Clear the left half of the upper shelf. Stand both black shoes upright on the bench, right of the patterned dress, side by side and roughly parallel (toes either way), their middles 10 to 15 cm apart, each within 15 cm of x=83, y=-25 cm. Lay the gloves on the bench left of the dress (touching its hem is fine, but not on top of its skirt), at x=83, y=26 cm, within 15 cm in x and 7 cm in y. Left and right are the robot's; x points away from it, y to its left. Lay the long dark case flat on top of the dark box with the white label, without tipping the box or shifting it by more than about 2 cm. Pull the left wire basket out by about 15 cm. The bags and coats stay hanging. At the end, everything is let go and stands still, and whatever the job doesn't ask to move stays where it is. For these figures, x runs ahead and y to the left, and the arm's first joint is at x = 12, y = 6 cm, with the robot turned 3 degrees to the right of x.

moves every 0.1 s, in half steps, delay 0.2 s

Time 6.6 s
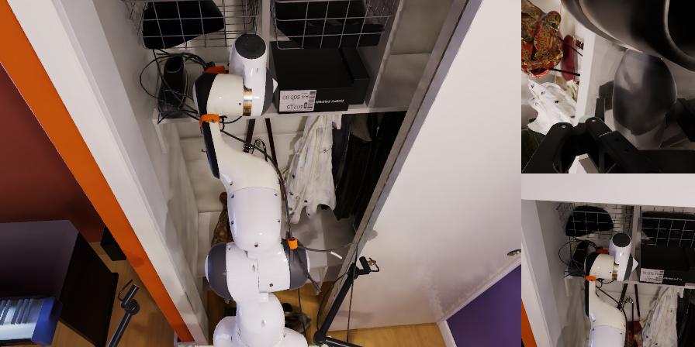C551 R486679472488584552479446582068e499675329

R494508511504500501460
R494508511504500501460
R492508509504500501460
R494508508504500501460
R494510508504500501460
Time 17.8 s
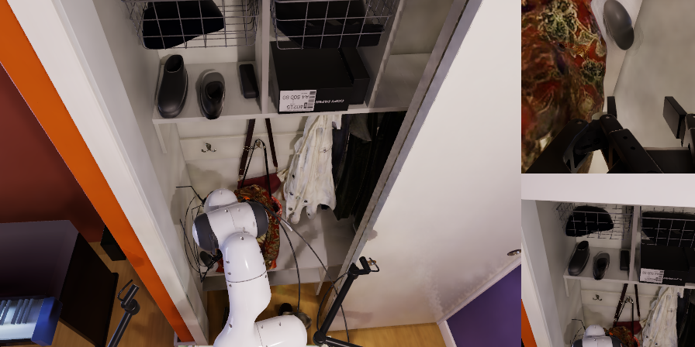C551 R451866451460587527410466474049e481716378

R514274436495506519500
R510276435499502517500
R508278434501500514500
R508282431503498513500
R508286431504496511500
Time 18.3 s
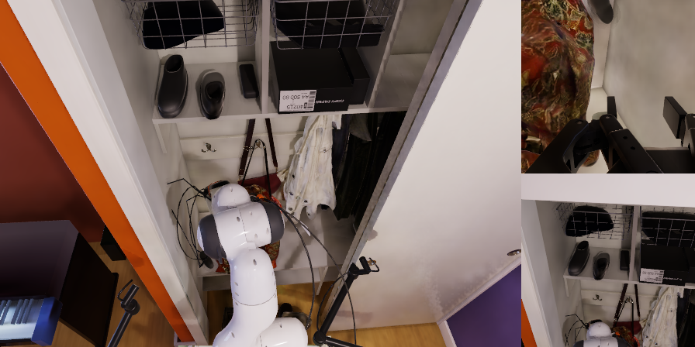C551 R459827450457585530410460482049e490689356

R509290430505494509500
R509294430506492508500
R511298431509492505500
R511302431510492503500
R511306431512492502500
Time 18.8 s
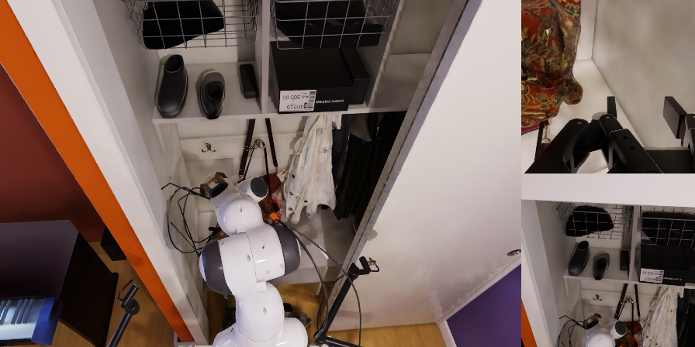C551 R463790449456582536410461479049e496675329

R512310432513490500500
R514314433514490499500
R514318436514490499500
R511320439517488498500
R509320445518488497500
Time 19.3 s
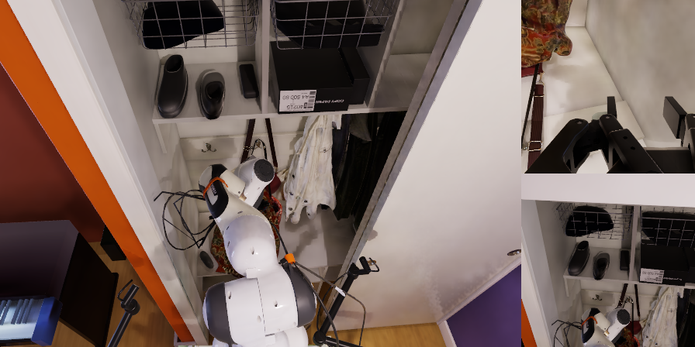C551 R466756446456578544410465473049e500672306

R508320450519488495500
R507322454519488493500
R507324457520488491500
R508326460520488491500
R508328460520486491500
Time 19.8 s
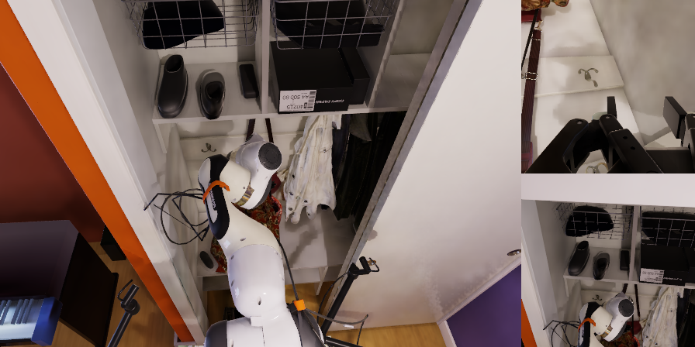C551 R470721443457571556410473465049e501675289

R508328462520486491500
R507328464520488491500
R504328467522488489500
R489334485526502488493
R475340502530514486493
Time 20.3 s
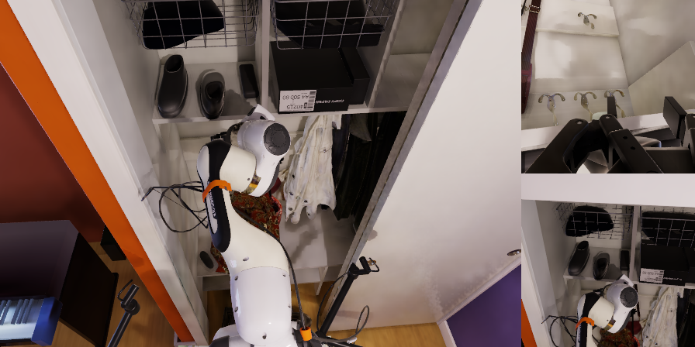C551 R474685441458561567410484459049e502677282

R451380527529532487480
R432418550529548487485
R440466544518538491487
R460498529508522494500
R488508511500508497500
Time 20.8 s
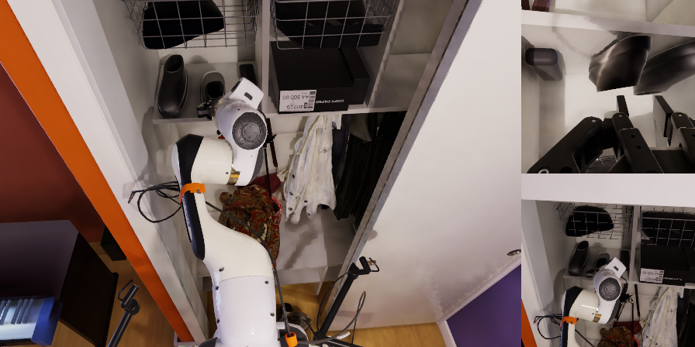C551 R469657445474547585404497472029e496677282

R503506500
R501504493
R493506489
R491508490
R491510490
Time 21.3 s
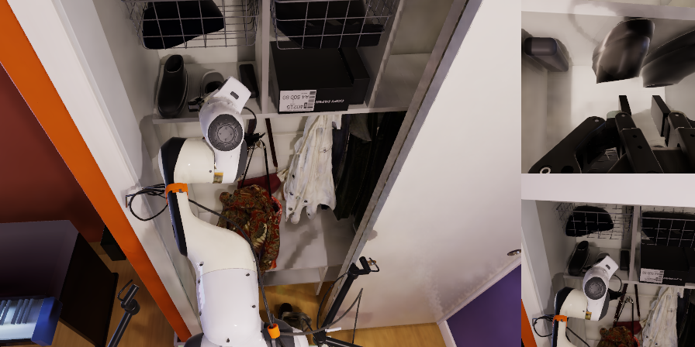C551 R467656449481544588402498479027e491676285

R495510491
R498506490
R501504493
R501502496
hold
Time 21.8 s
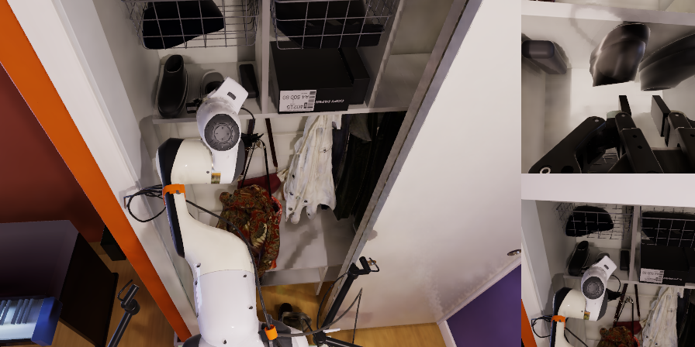C551 R466657448481546587402499479027e490677284

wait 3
R493506528
R487510554
R480512580
R478508601503498500500
R480500603
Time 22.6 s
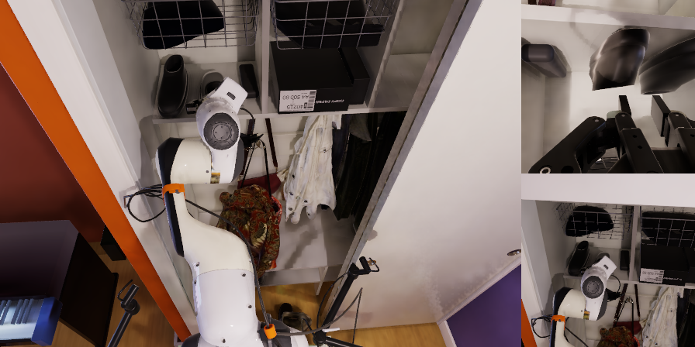C551 R465660450481547586402499479027e490676287

R482496597
R484494582
R484492572503500500500
R485504555498502499500
R487514544494502498500
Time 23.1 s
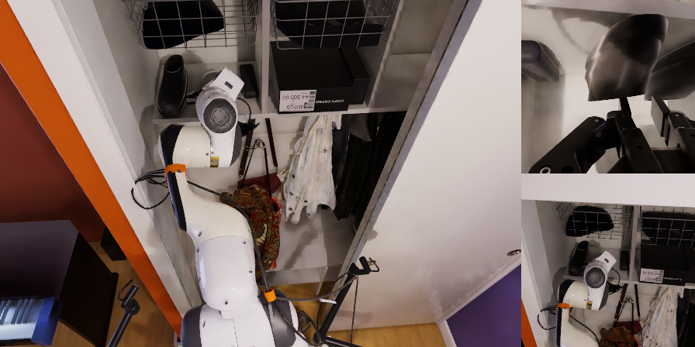C551 R463663463480548585403500477027e490674298

R489522532490502497500
R491528524485502496500
R493518518488502498500
R493510515493502499500
R493504512
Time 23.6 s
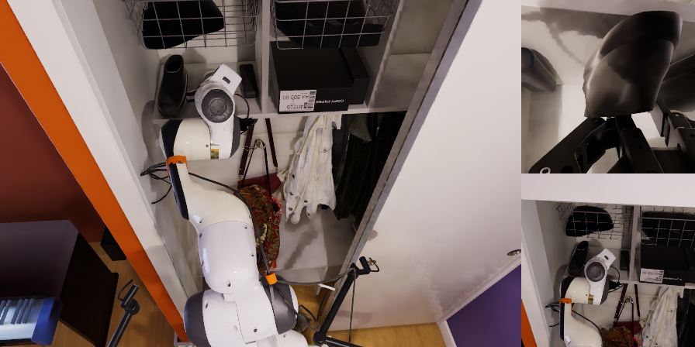C551 R462667468481553583403500477027e491673305

R494500511
R494498508
R494496508
R495498509500502500474
R495500509500502500474
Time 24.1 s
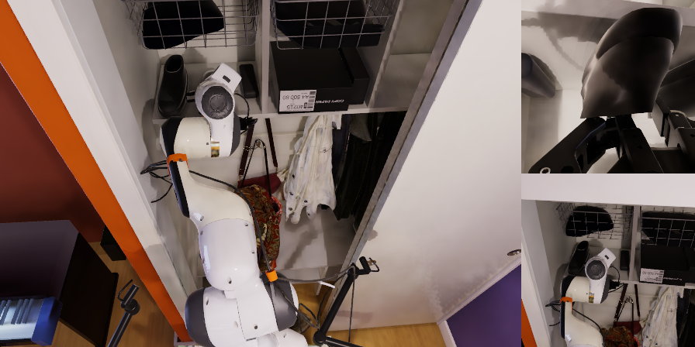C551 R462668469481555581403500477027e491673306

R495500509500500500476
R496500507500500500485
R501502508500500497489
R502502507500502497490
R505492488500502497491
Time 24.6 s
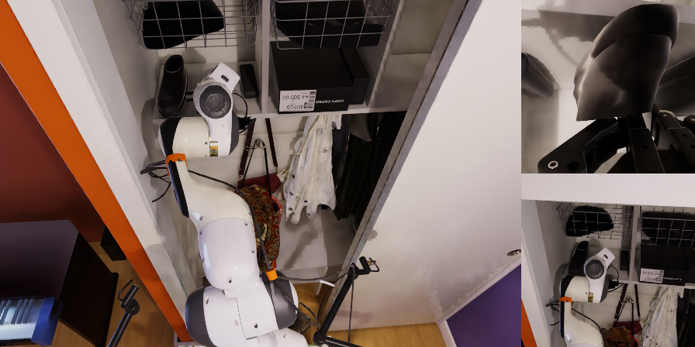C551 R460668469481555581403499478009e491673306

R506482468500500497491
R508470447
R511460424
R514450405
R513440394
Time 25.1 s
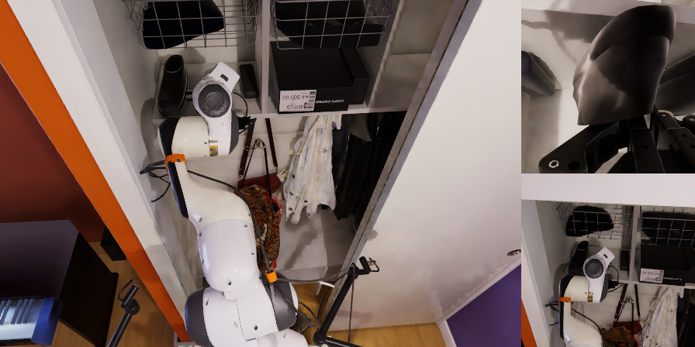C551 R462666466482556581402500478008e491673304

R506452414
R500468440506498502493
R497484466505496504493
R496494483505496504493
R496494489505496504493
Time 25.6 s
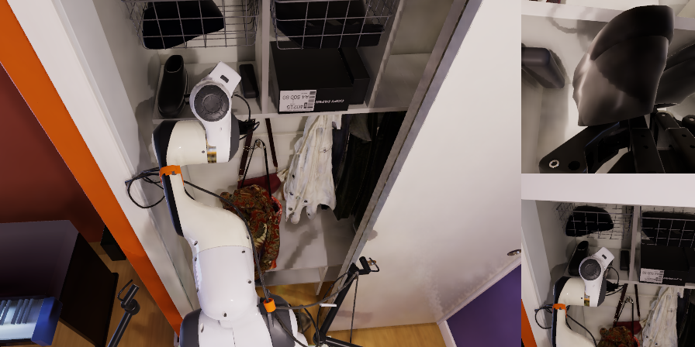C551 R464659454484557581402501480008e490674295

R495490491505496504493
R495486491506496502493
R496486492506496502493
R498490496
R500496500
